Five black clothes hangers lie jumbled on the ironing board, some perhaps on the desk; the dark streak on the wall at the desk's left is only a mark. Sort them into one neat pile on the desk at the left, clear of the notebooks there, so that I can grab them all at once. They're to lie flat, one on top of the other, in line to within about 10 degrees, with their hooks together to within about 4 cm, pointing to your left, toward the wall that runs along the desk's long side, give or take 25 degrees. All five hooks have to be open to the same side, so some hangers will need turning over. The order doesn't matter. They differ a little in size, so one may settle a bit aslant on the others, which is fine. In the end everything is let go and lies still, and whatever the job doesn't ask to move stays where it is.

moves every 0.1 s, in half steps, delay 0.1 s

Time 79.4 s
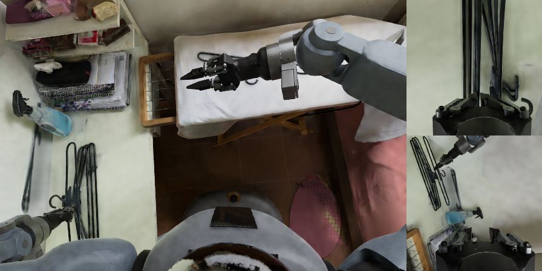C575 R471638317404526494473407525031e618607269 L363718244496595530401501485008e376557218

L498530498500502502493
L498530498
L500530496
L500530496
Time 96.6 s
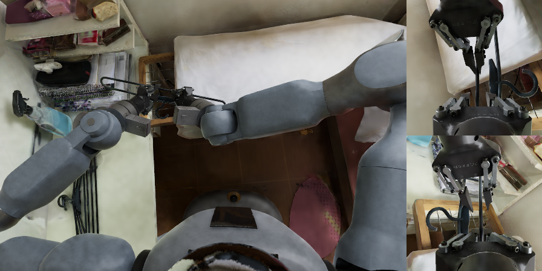C575 R449696338443558558527446580007e571608298 L441693340524571566473570434030e360625227

L495504507
L497502506
L496500504
L496498502500498500470
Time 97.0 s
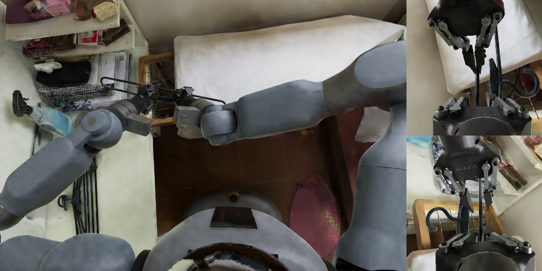C575 R449696338443558558527446580007e571608298 L441694341524571566473570434030e360626227

L496500502500498500470
L496500502502500502481
L498498502502500500495
L498500502500500500495
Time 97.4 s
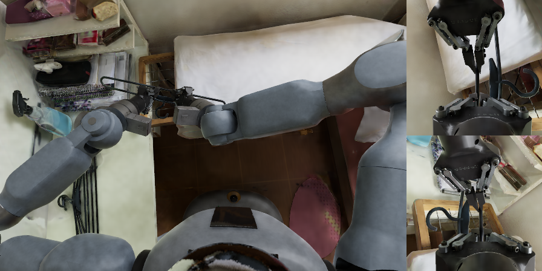C575 R449695338443558559527446580007e571608298 L441694341524571566473570434006e360626227

L498500500500500500495
hold
hold
hold
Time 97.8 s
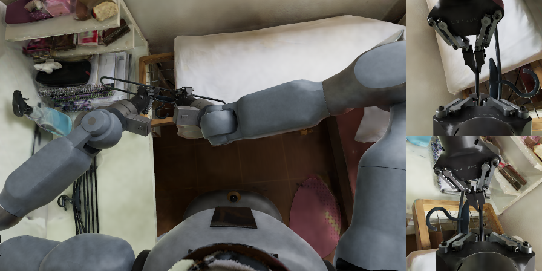C575 R449695338443558558527446580007e571608298 L441694341524571566473570434006e360625227

hold
R500502500502500500526
R500502500502500500526
R502502500500500500520
R502500502500500502506
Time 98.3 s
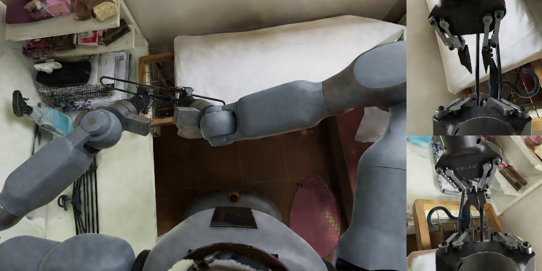C575 R448696338443558559526445580027e571608298 L441693341524571566473570434006e360625227

hold
hold
hold
R507492493
R515486487
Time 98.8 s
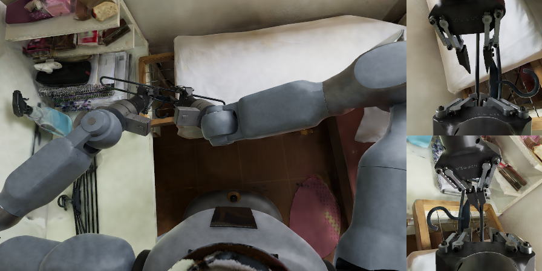C575 R449696337443557559527446579030e572608298 L441694341524571566473570434006e360625227

R524474476
R529466469
R516476478
R501490490
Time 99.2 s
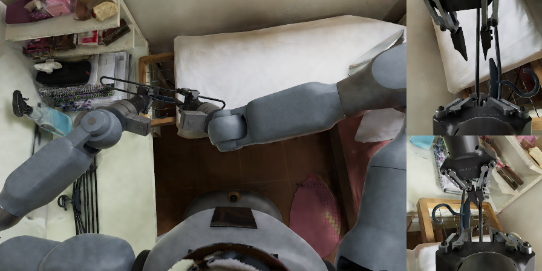C575 R454692334443557559527446579030e576605297 L441694341524571566473570434006e360625227

hold
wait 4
L496502496500502502495e498494496
L480510482499506506495e493470485
L462522461499514510495e489434471
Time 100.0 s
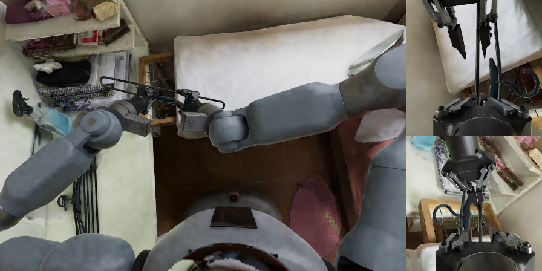C575 R454691332443557559527446579030e577605297 L440694340524571566472570434006e360623226

L452530438495522514495e489402463
L446538415489528515495e497378462
L447528400487532511495e507360467
L451528380481532510495e522346480
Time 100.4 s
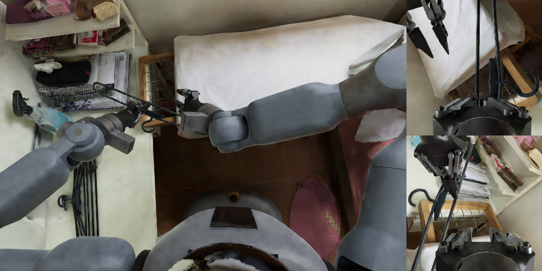C575 R454691332443557559527446579030e577605297 L431699326529576558454564439006e359602219

L460518369476532506495e538346495
L468506370474528502495e549356506
L473498378472522501495e556374517
L482492393474518498495e556396523
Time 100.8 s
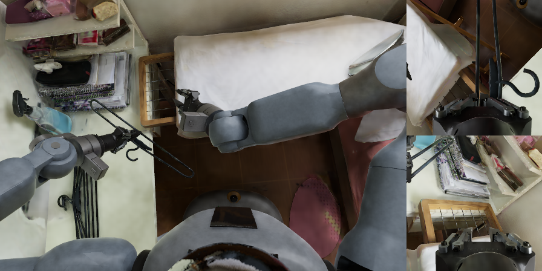C575 R454691332443557559527446579030e577605297 L423701301537585538439553441006e366573218

L488488419480512498495e548424522
L493492450488506499495e529456513
L498498480e511484505
L499502494
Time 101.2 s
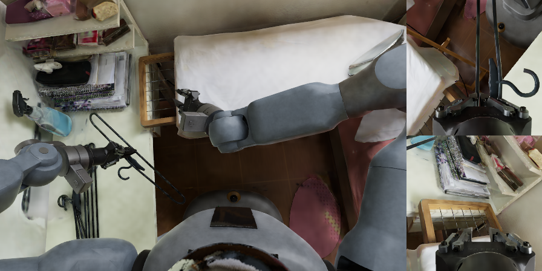C575 R454691332443557559527446579030e577605297 L421699288540588525435547440006e375558221

hold
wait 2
L490504497e500498504
L466516497501506506495e503496516
L429530494501512514495e509492533
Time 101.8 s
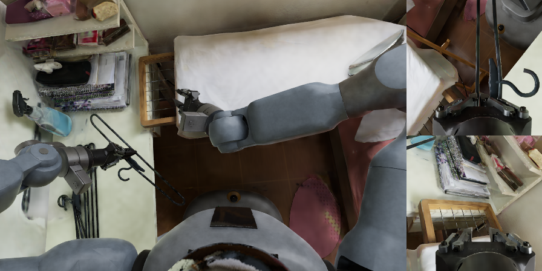C575 R454691332443557559527446579030e577605297 L421699287541588525435547440006e375558222

L400542485500518518495e515490551
L379548471496524520495e516492565
L367550452490532521495e519496573
L364544436486536519495e519502579
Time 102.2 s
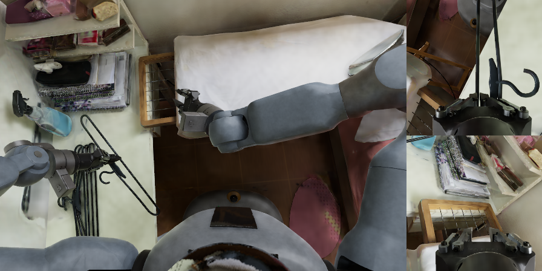C575 R454691332443557559527446579030e577605297 L401708282534593517420538453006e378557233

L364536422480538518495e521508580
L369524412475538514495e521514578
L383510412473536511495e519518573
L398500419473530509495e518520561
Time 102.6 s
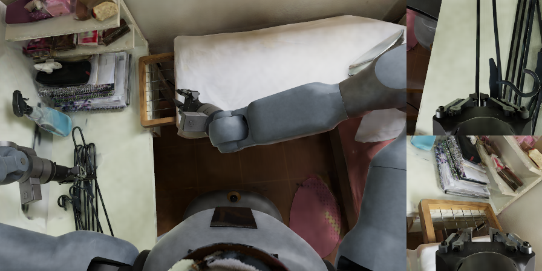C575 R454691332443557559527446579030e577605297 L376714265526596494406524474006e382558248

L422496439479522508495e514518547
L451496464486512505495e509510527
L479496488494504503495e503504512
L492498499
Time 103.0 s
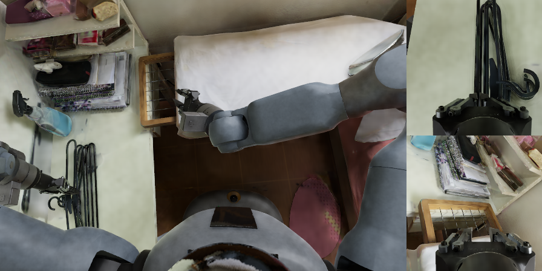C575 R454691332443557559527446579030e577605297 L364714254521595478403518485006e384561257

L496498502
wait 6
L500510500
L500520498
L502526496498500500495
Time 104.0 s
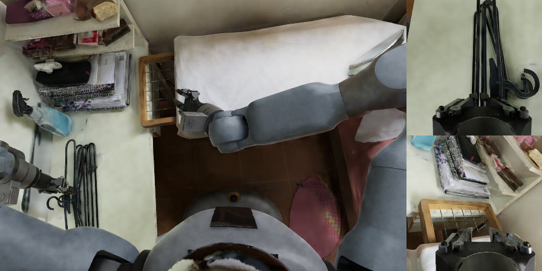C575 R454691332443557559527446579030e577605297 L363715254520595477403517485006e384562257

L500528498
L500530500500500502495
L500530498e498522518
L504518500e504514520
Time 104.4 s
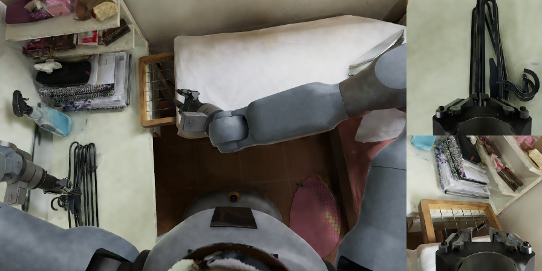C575 R454691332443557559527446579030e577605297 L363720254519595477402516485006e381566258

L500518498
L500524502
L500518500
L500514502
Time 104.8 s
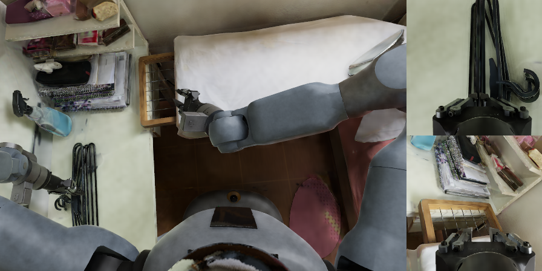C575 R454691332443557559527446579030e577605297 L363724253519595476402516485006e381570261

L498514504
L500512500
L500510500
L500506502
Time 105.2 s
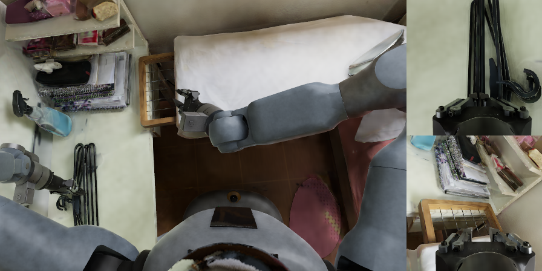C575 R454691332443557559527446579030e577605297 L363726253519595476402516485006e380571261

Le505502508
L500500502500500500514e505502508
L500500500498500500511
L500500500500500500508
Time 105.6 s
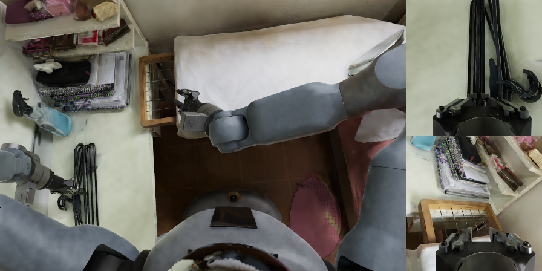C575 R454691332443557559527446579030e577605297 L363727253519595476402516485011e380572262

hold
hold
hold
hold
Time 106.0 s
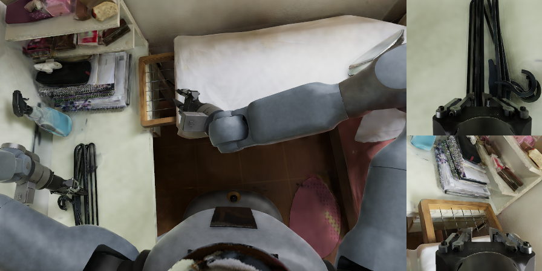C575 R454691332443557559527446579030e577605297 L363727253519595476402516485015e380572262

L502492502
L500484502
L496476502500500500505
L496474502498500500505
L496472502
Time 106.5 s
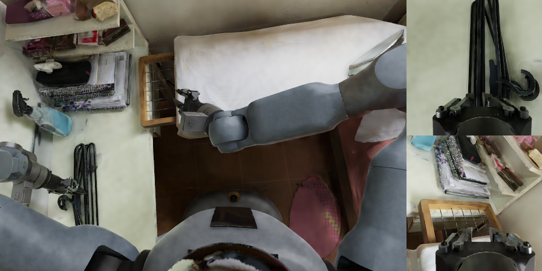C575 R454691332443557559527446579030e577605297 L363724254519595476402516485017e381570262

L498474502
L496474500500500500522
L496472500500500500521
L496470500500500502515
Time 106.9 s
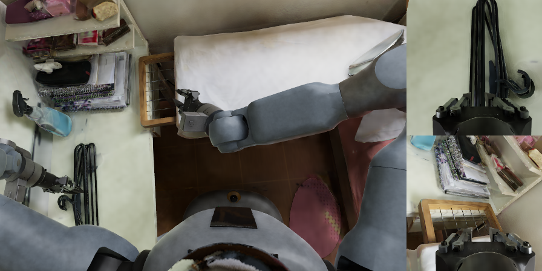C575 R454691332443557559527446579030e577605297 L362718255519595476402516485031e384566262

L498470502
L498472502e521482510
L498480500e517490512
L496480500498500500521
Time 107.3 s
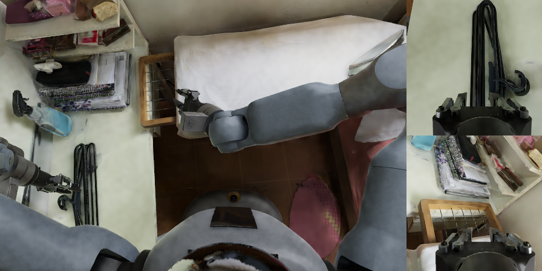C575 R454691332443557559527446579030e577605297 L362712256518595477402515485040e388561262

L498474498498500498521
L494470501500500500515
L492470503
L496470502
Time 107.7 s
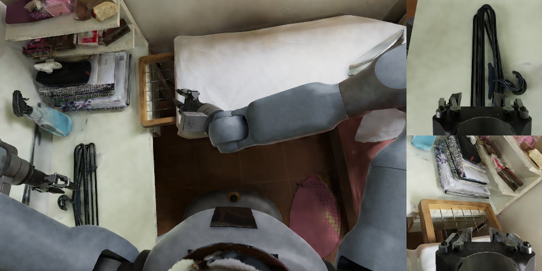C575 R454691332443557559527446579030e577605297 L361707256519595476402516485061e390559263

L498470502
L498480500e519490510
L498492498e511498511
hold
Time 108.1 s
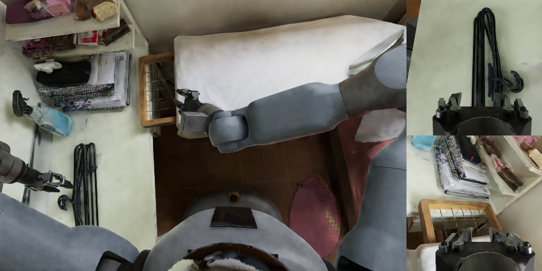C575 R454691332443557559527446579030e577605297 L361703257519595477402516485061e393556263

hold
hold
hold
hold
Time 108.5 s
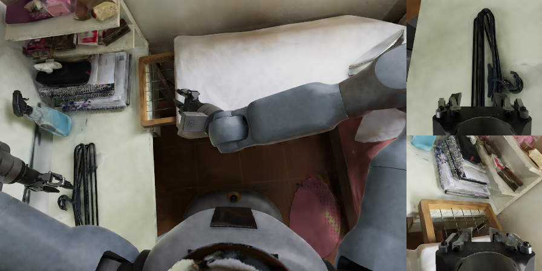C575 R454691332443557559527446579030e577605297 L361702257519595476402516485061e394556263

hold
hold
hold
hold
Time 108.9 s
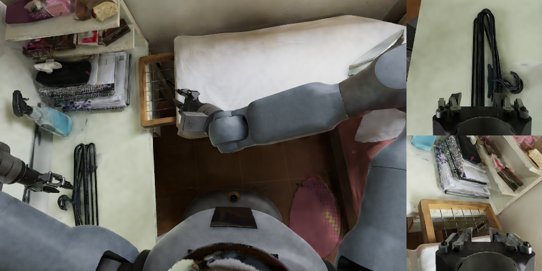C575 R454691332443557559527446579030e577605297 L361702257519595476402516485061e394556263

hold
hold
hold
hold
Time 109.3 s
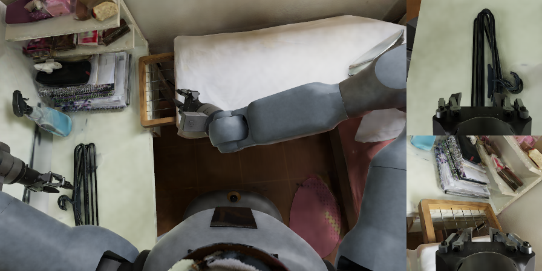C575 R454691332443557559527446579030e577605297 L361702257519595476402516485061e394556263

done
